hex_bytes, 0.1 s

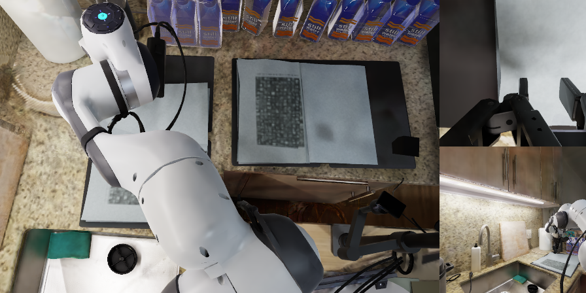R -229 803 375, -13 99 6, -1 6 -100, 31. Camera 850, 2 96 28, 100 -2 0

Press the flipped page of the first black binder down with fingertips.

82880F83E7EC8068069FD
